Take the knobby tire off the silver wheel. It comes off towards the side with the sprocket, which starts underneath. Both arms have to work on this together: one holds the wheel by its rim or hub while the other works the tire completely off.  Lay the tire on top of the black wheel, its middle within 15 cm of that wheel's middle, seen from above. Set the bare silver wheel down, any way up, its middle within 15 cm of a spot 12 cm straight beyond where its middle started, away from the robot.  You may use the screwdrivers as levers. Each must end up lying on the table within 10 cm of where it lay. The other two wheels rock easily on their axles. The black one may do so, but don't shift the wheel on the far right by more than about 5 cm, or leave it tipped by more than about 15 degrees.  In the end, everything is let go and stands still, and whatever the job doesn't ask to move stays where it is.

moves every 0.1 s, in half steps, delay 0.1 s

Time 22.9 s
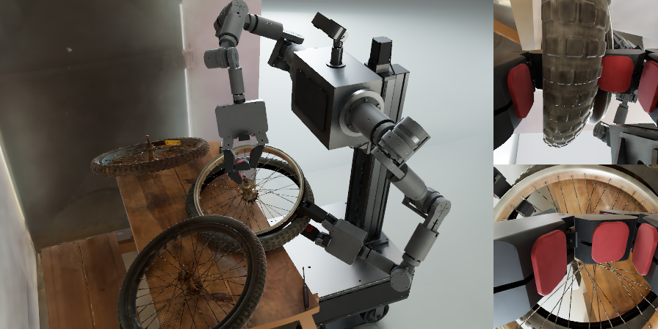C534 R502779633513594468401514499000e490655735 L538806620417476550512404473001e655771582

hold
hold
hold
hold
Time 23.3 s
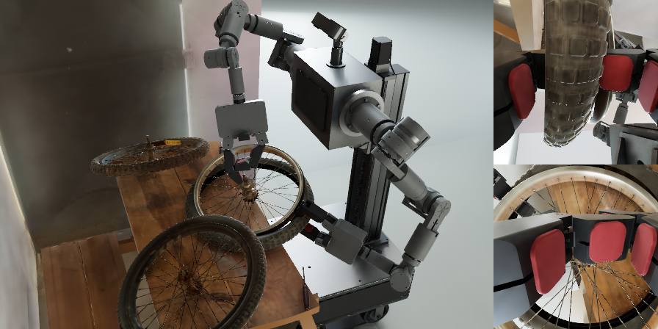C534 R502779632513594467401514499000e490655735 L538806620417476550512404473001e655771582

hold
hold
hold
hold
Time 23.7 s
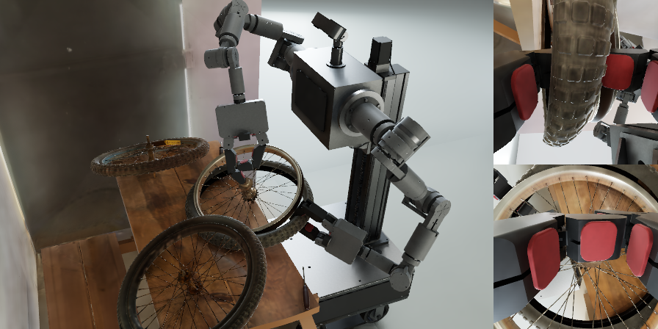C534 R502779632514593467401514499000e490655735 L538805620417475549512405473001e655771582

hold
hold
hold
hold
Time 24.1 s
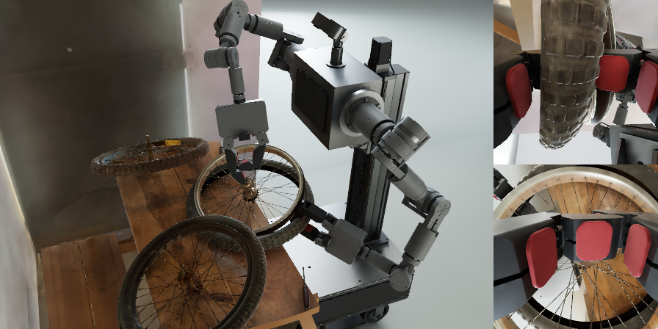C534 R502779632514593467401514499000e490655735 L538806620417476549512404473001e655771582

hold
hold
hold
hold
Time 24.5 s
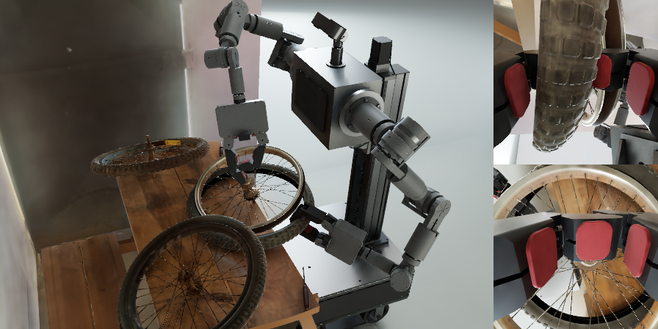C534 R502779632514593467401514499000e490655735 L538806620416476549511404473000e655771582

hold
hold
hold
R494500500502502499540
R489498499504504499540
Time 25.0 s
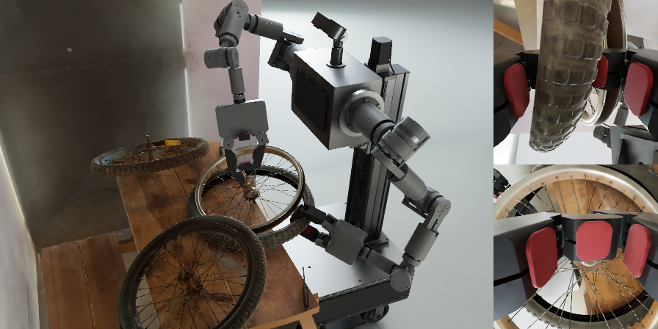C534 R502779632514593467401514499000e490655735 L538807620416476549511404473001e655771582

R485498501506504498540
R484498501505506496540
R482500502505506496540
R484502501506506498540
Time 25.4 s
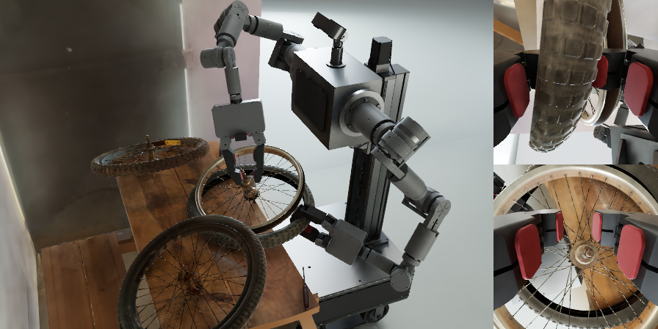C534 R499778632514594470401516503069e490657732 L538806620416476549511404473001e655771582

R485502501506506498528
R487502500505504496512
R495502510507506496500
R502504518509508495500e510498491
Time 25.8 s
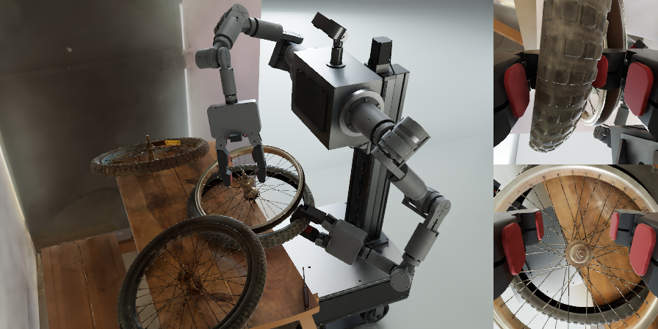C534 R496778633515595473402518508106e490659729 L538806620416476549511404473001e655771582

R504502511505504496500
R502502512504504499500
R501502515506506498500
R502502512505504496500
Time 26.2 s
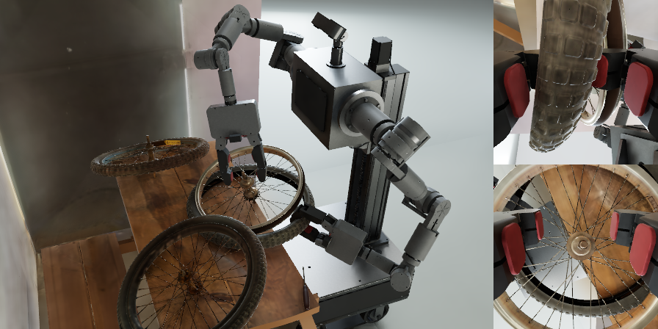C534 R497779636517596477403520513106e491659727 L538806620416476549511404473001e655771582

R504504513503502497500
R502504514504504499500
R500504513
R501502510502502499500
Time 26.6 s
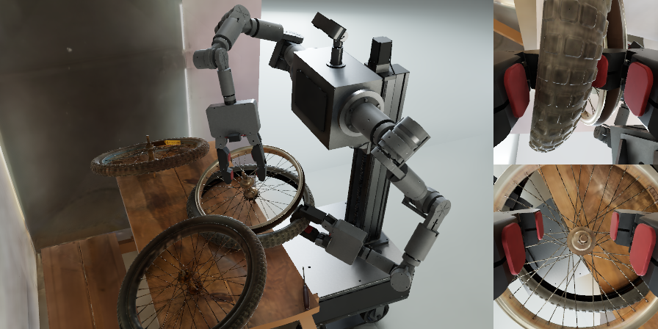C534 R497780638518596479403521516106e491659727 L538806620416476549511404473001e655771582

R501504508501502497500
R500504506
R500504506502502499500
R501504508
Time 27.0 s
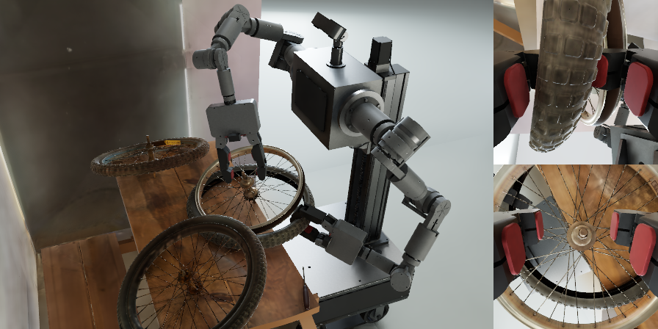C534 R497780640518596480404522517106e490659728 L538806620416476549511404473001e655771582

R501504508
R501502504502502499500
R499502504
R499502504
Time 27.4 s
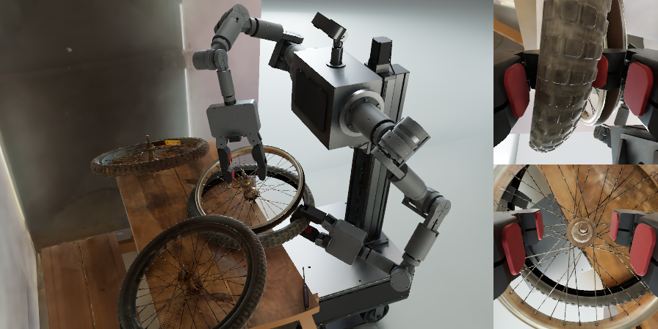C534 R497781642518596481404522518106e490659728 L538806620416476549511404473001e655771582

R501502504
R501502504
R499502504
R499502504502502499500
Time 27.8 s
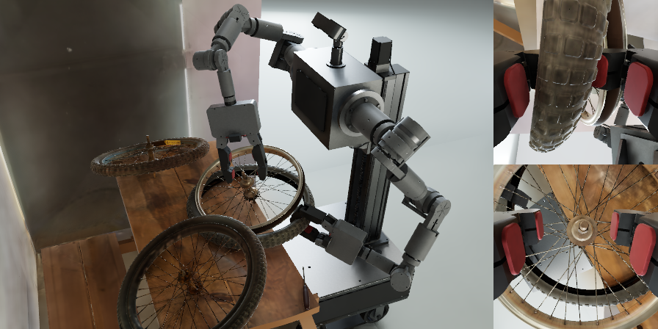C534 R498782642519596482404522519106e490659728 L538806620416476549511404473001e655771582

R501502504
R504504505e491506505
R501502504e489506506
R499502503
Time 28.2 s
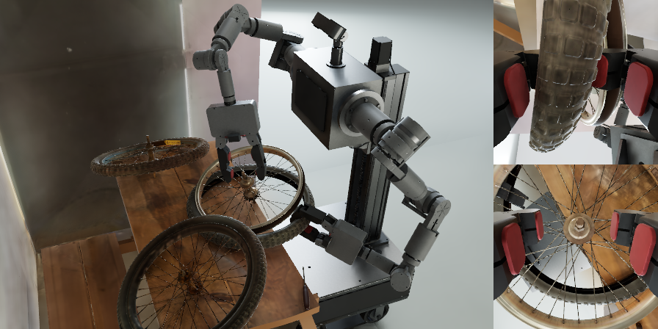C534 R497782644518597482404521520106e490659729 L538806620416476549511404473001e655771582

R499502504
hold
hold
hold
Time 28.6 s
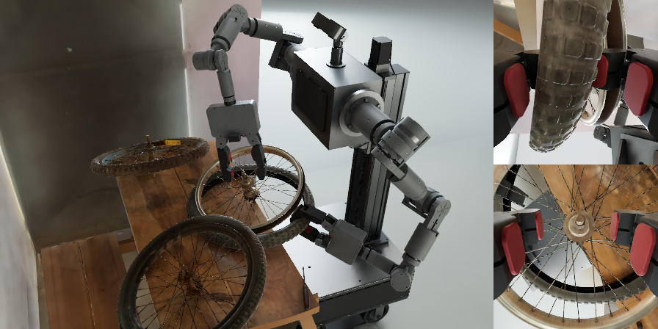C534 R497783644518597482404521520106e489660730 L538806620416476549511404473001e655771582

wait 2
R497502499501502497491
R497502499501500497491
R499502498500500500481
R497500499500500500481
R496500499500500500481
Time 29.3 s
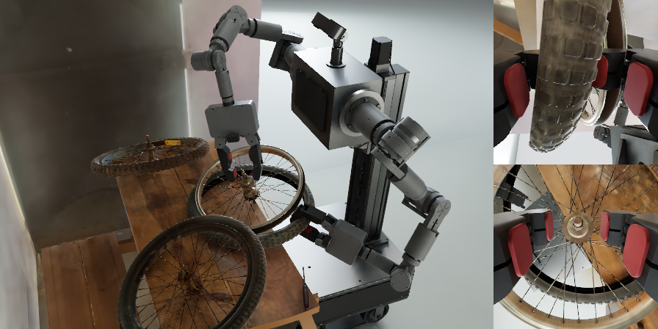C534 R496783644519597482405522521077e488660729 L538806620416476549511404473001e655771582

R498500501500500500481
R500500500500500500481
R500500500500500500481
R500500500500500500489
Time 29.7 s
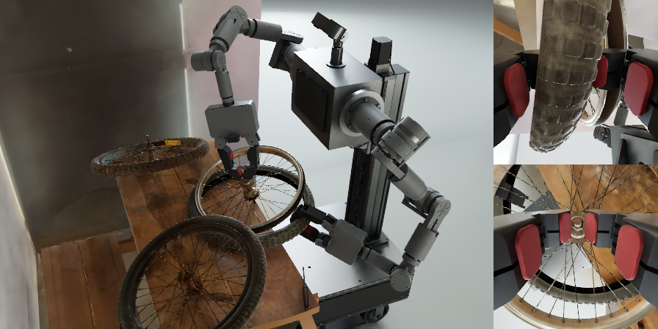C534 R497784644519597483405523521030e488661729 L538806620416476549511404473001e655771582

R500500500500500500481
R500500500500500500492
R500500500
hold
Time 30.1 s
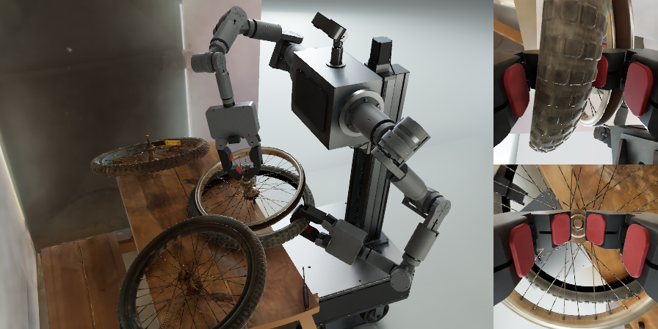C534 R497784645520597484405523521003e488661729 L538806620416476549511404473001e655771582

hold
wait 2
R508492498496494501497
R515484495493490504497
R516480492491486505497 L501500504498502501500
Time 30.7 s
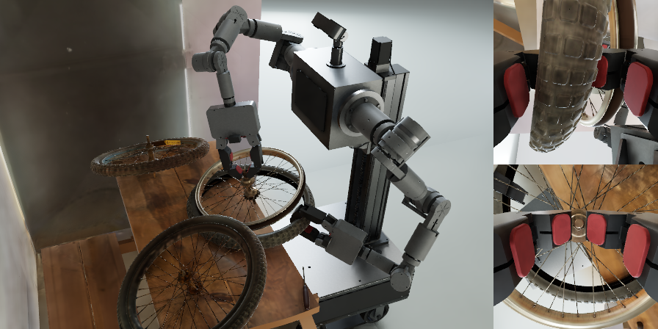C534 R498784645519597483404522518003e488660729 L538807620416476550511404473001e655771582

R518478492489484506497 L502502506496504501500
R511486496493492504497 L503502503
R511488496495492504497 L505502509494508502500
R515484493492486507498 L508504516490514503500
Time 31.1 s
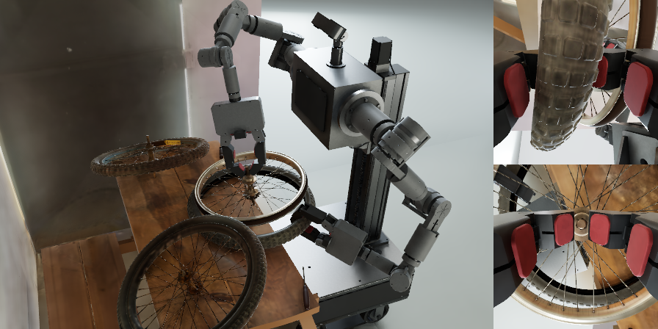C534 R501780644517596479402519508003e489656734 L539807622418477552511404475001e655771580

R517480494490482508498 L509506520487518504500
R515478495488480508498 L509506522485520505500
R510474497486480509498e511474532 L510506524487522504500
R506472498488480508498e511474532 L511506526488522502500
